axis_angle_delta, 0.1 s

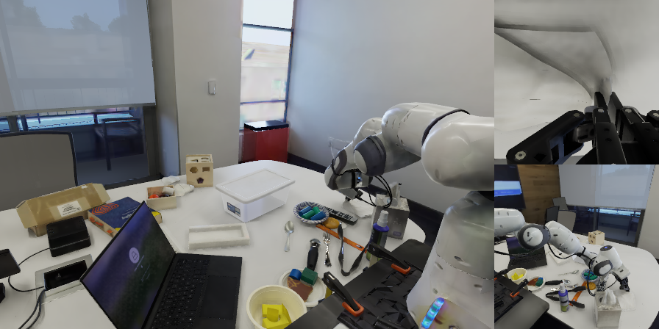R 585 -598 29, 20 -42 -89, 98 8 18, 9. Camera -77 576 662, 73 -59 -36, -62 -79 4

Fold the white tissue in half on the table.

position: 0.2 0.2 5.9; rotation: 0.40 0.34 -0.85 4.8; gripper: 0.0
